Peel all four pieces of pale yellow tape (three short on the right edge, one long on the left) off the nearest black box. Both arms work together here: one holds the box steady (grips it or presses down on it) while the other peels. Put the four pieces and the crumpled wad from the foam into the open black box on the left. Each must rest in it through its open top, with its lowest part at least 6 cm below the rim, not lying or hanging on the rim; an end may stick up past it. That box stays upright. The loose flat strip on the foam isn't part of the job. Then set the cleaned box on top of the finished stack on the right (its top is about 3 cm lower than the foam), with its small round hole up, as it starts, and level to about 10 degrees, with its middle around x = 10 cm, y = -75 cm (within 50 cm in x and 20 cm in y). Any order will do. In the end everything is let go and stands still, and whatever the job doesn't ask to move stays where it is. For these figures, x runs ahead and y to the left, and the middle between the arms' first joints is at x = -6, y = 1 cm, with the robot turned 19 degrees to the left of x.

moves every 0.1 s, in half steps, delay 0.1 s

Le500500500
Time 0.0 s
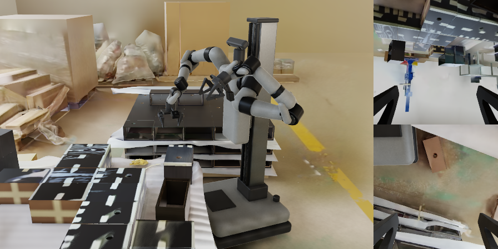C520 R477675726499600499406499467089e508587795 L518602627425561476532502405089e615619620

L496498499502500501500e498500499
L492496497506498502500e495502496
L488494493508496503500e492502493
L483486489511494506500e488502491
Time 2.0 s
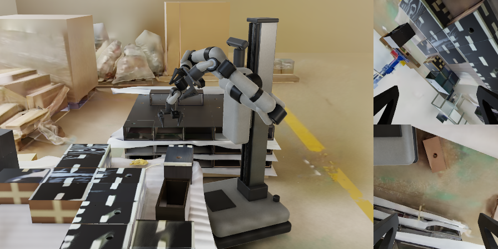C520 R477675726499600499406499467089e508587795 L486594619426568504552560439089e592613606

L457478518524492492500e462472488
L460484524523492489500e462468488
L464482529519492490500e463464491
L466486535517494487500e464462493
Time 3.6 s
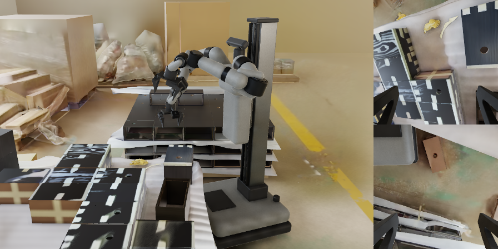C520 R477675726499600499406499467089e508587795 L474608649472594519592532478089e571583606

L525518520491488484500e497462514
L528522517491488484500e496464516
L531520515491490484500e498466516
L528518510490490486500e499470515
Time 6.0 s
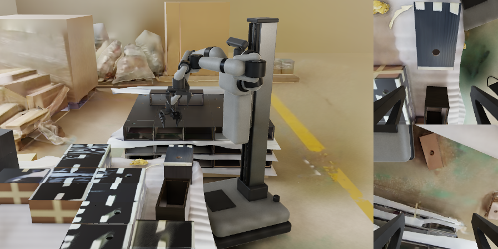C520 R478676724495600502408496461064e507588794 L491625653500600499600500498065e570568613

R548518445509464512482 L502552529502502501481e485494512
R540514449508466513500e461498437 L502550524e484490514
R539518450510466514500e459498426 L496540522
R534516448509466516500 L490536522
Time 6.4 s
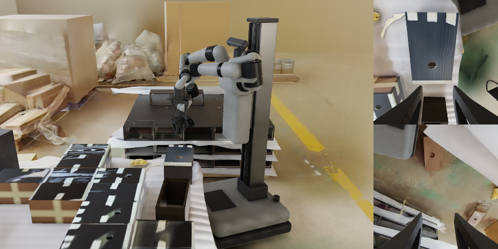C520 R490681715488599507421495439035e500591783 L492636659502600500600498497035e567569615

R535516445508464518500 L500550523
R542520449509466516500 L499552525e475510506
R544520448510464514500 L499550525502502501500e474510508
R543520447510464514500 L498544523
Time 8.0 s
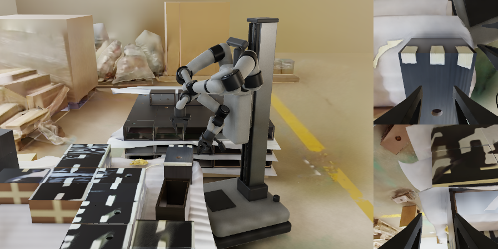C520 R514696681451587503489497401035e496598719 L492666674500600500600500495035e548582618

R499506485502494501500 L501518504
R498506489504494501500 L498514506
R497506490e507494486 L499514504
R498504489502496501500 L499514504
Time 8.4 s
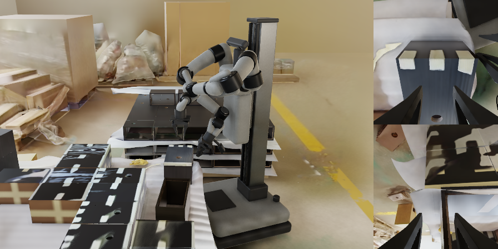C520 R514697678450586503492499400035e497598717 L492668675500600500600500495035e547584619

R499504485499494502500 L501514503
R495504485 L501514503
R498502489 L499510502
R499502496 L500506500
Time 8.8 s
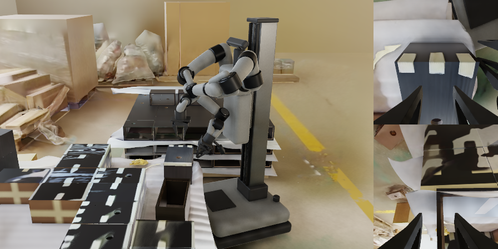C520 R513698676449586503494500400035e498598715 L492669676500600500600500495035e546585619

L498504499
L498504499
L498504499
hold
hold
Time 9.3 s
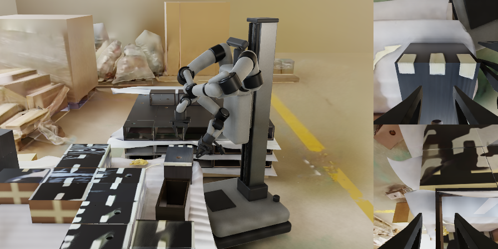C520 R513698676449586503494499400035e498598715 L492670676500600500600500495035e546585619

hold
R489508502501498504500
R478514503501498509500
R477514504501500509500
R490506498
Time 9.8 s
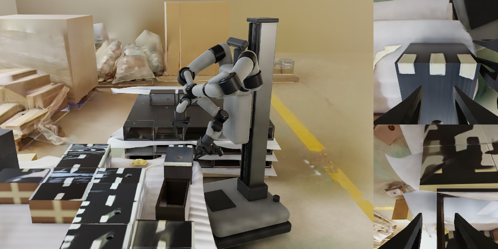C520 R511700677446584503495500400035e499599714 L492670676500600500600500495035e546585619

R492504497499500504500
R487506500500500506500
R485506501500500506500
R489504500498500506500
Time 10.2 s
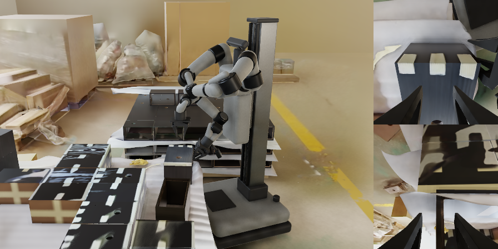C520 R509701677443582503496501400035e499600713 L492670676500600500600500495035e546585619

R489504500
R489506502501500504500
R487506500500500506500
R493502502
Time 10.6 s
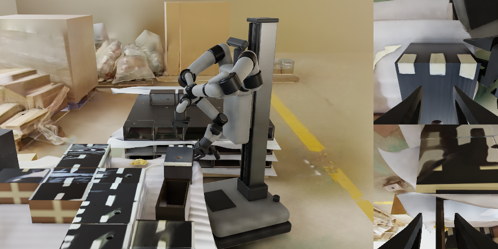C520 R507702677441581503496500400035e500601713 L492670676500600500600500495035e546585619

hold
hold
hold
R499498502500502500465 L502520501
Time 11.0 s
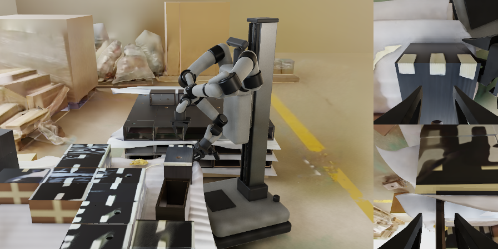C520 R506703677440580502496500400035e500602712 L492670676500600500600500495035e546586619

R500498500500502500465 L501536503
R499500502500502500480 L504536501
R499500502500502500492 L501526503
R499500502500502500492 L497520501
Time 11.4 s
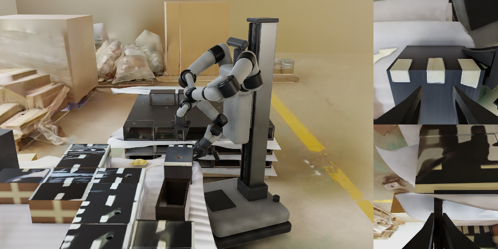C520 R506703676440580502496500400009e500602712 L492676676500600500600500496035e545589619

R499500502500502500491 L501522503
L501518503
L499514502
L500510500
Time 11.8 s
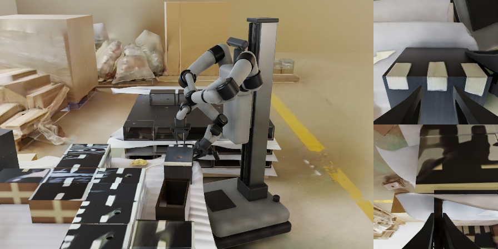C520 R506703677440580503496500400009e500602712 L492680676500600500600500496035e544591620

L500510500
L498510499
L499512502
L501510503
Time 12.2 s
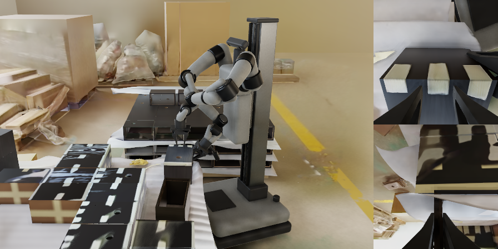C520 R506703677440580503495500400009e500602712 L492682676500600500600500496035e543593620

L501506503
hold
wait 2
L500502500500502500495
L502502501500502500495
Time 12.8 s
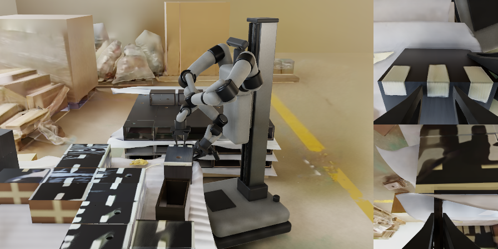C520 R506703677440580503495500400009e500602712 L492682676500600500600500496034e543593620

L502502501501502498492
L502502501501500498492
L503502499498500499492
L503502499498500499492
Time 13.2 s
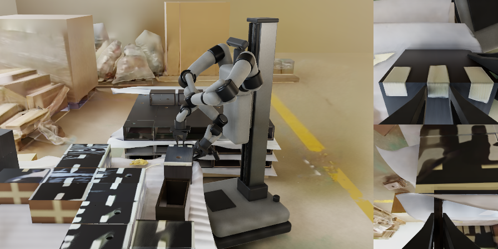C520 R506703677440580503495500400009e500602712 L492682676500600500600500495024e543593620

L503502499501500498492
L501502498500500500495
L501502498500500500495
L503502499501500498506
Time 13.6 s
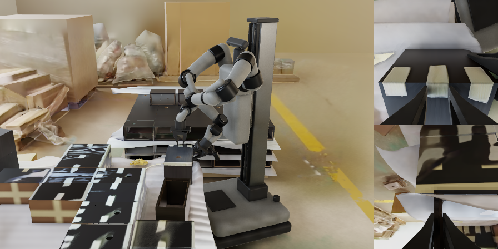C520 R506703677440580503495500400009e500602712 L492682676500600500600500495023e543593620

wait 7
L503500499
L501496498
L503492499
L500488500
L499484502
L502482501
L500472500
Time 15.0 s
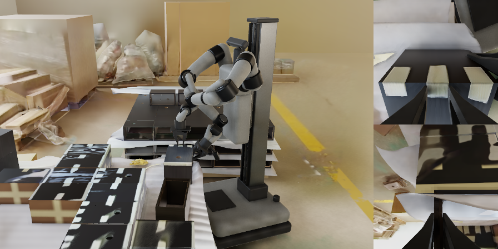C520 R506703677440580503495500400009e500602712 L492682676500600500600500495023e543593620

L500462500
L497470497
L501484498
L503492497
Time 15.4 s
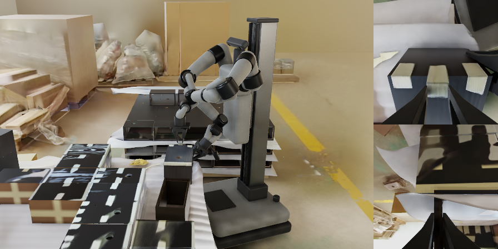C520 R506703677440580503495500400009e500602712 L491678677500600500600500495023e543590620

L503492497
L503492499
L503492499
L501494498
L499496497
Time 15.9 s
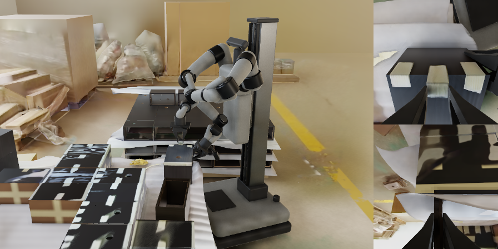C520 R506703677440580503495500400009e500602712 L492677677500600500600500495023e544590620

hold
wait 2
L500458494
L500414487
L490422464498500506500
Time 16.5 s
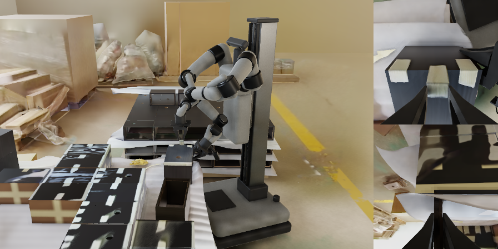C520 R506703677440580503495500400009e500602712 L493672676502600501600498496023e546587619

L493460444
L506494432498500499500
L501500426
L498500425497500503500
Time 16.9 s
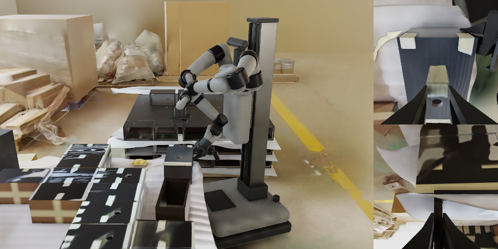C520 R506703677440580503495500400009e500602712 L492663667499600501600501495023e554579616

L496502422
L498502423
L498502423497500503500
L496500422
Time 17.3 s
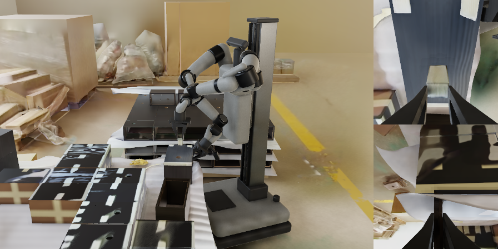C520 R506703677440580503495500400009e500602712 L492663653498600500600502494023e563576614

L496500424
L496500424499500504500
L498502425
L500504423497498501500
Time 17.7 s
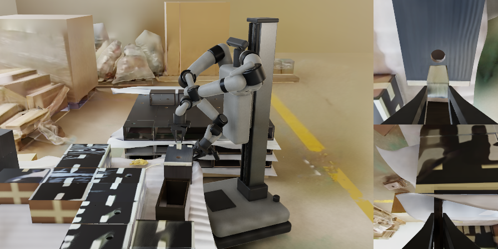C520 R506703677440580503495500400009e500602712 L491662638496600499600504494023e570574613

L500506423
L501506428499500502500
L501506426
L501506426497500501500
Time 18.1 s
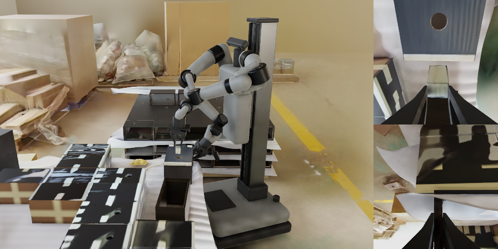C520 R506703677440580503495500400009e500602712 L490662624494600498600506494023e574573612

L501506426
L501506428499500502500
L501506426
L503506427497500501500
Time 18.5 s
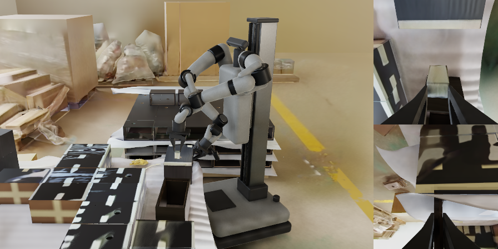C520 R506703677440580503495500400009e500602712 L489661610493600497600507494023e576574611

L503508429
L502508430499502502500
L501508428499500504500
L500508430
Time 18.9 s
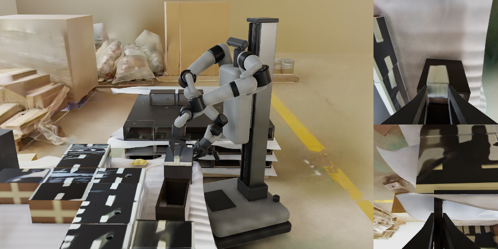C520 R506703677440580503495500400009e500602712 L489661595492600496599508493023e576575610

L502508430
L499510432499502502500
L497512437
L499514438
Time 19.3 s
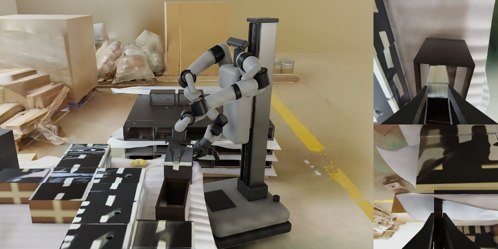C520 R506703677440580503495500400009e500602712 L489660580489599495599510494023e573578609

L499514438499502502500
L501520445
L501528451
L498540463
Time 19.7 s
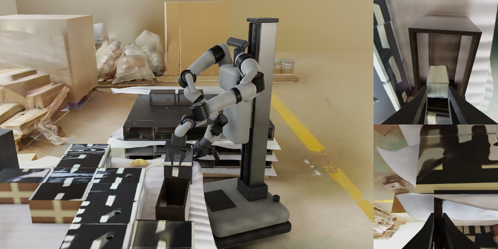C520 R506703677440580503495500400009e500602712 L489660566488599493599512493023e569582609

L498548471
L497560484
L497564490502502501500
L498574499
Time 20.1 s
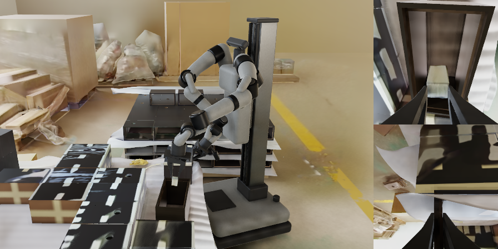C520 R506703677440580503495500400009e500602712 L488667559488599493599512493023e563589608

L499580502
L502578507
L500568513
L498556510
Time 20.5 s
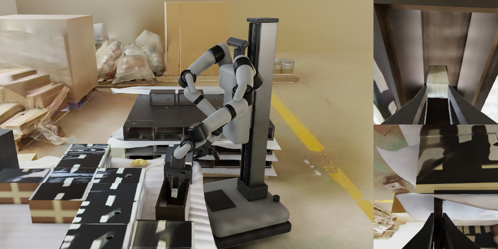C520 R506703677440580503495500400009e500602712 L488680558488599493599512493023e558596609

L500534506
L502532507
L501530504
L502534507
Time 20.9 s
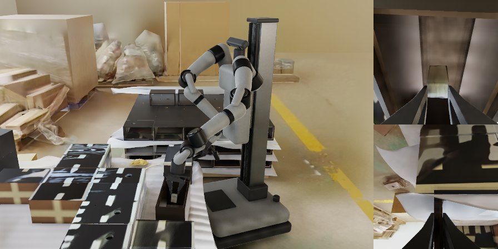C520 R506703677440580503495500400009e500602712 L488685558487599493599512493023e556600609

L503534510
L501528509
L502526507
L502526507
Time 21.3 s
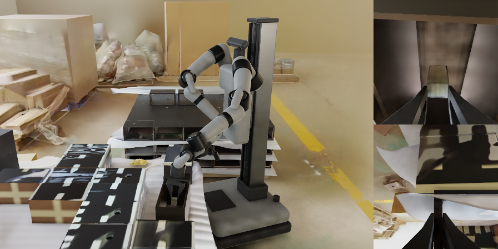C520 R506703677440580503495500400009e500602712 L488689558488599493599512493023e555602610

L504528508
L504522508
L502514507
L502510505
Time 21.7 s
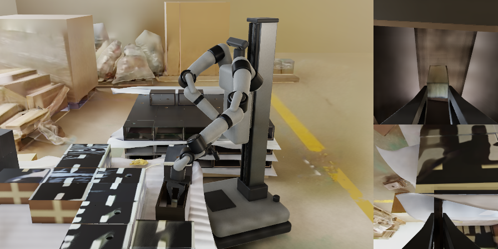C520 R506703677440580503495500400009e500602712 L488691558488599493599512493023e554604610

L502510505
L502510505
L502510505
L502508505
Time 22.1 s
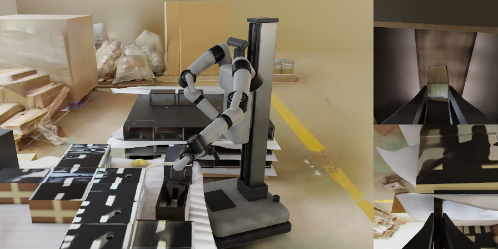C520 R506703677440580503495500400009e500602712 L488691559488599494599512493023e554604610

L501506503
hold
hold
hold
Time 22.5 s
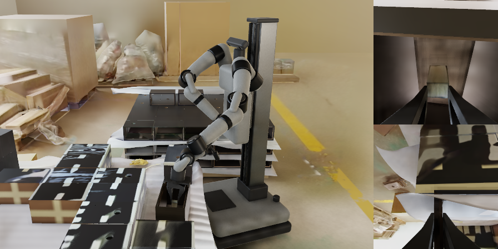C520 R506703677440580503495500400009e500602712 L488692559488599494599512492023e554604610

hold
hold
L500498500500500500514
L500498500500500500511
L500450500500500500506
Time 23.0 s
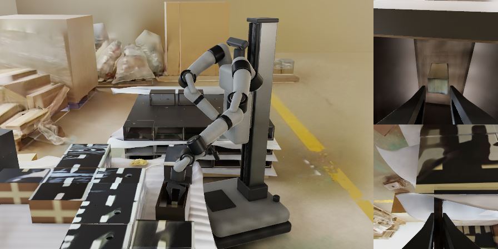C520 R506703677440580503495500400009e500602712 L488692559488599494599512492031e554603610

L501402498
L498368489
L495364483494496504500
L501414515
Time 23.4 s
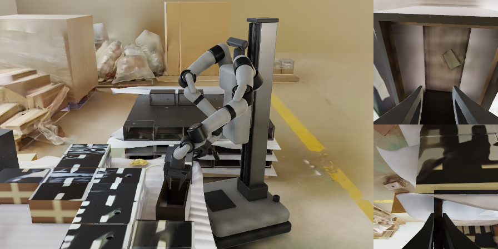C520 R506703677440580503495500400009e500602712 L487676561487599495599513492034e560595609

L503456539497498497500
L504484559500500494500
L500490564
L496488563
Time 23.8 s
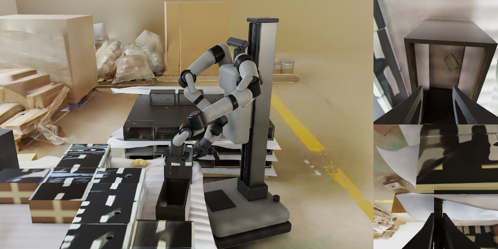C520 R506703677440580503495500400009e500602712 L487669570489599495599511492034e566586608

L498490563501498498500
L500492566
L498492565
L498492565499498497500
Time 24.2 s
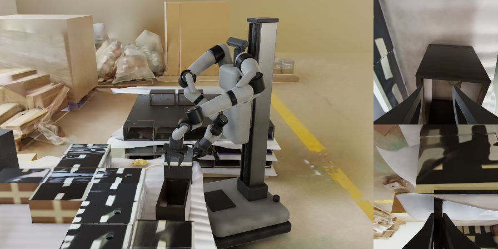C520 R506703677440580503495500400009e500602712 L486669584490599496599510492034e570582609

L497494567501498496500
L498492570
L498496570
L500496570501500496500
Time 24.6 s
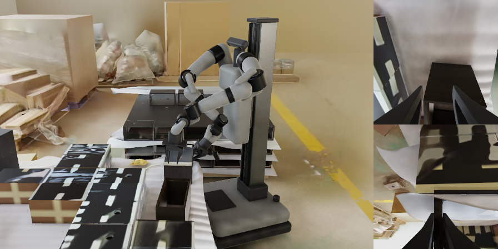C520 R506703677440580503495500400009e500602712 L485669598491599496599509493034e571580610

L498496570
L497496573501500496500
L497498580
L498498576502500494500
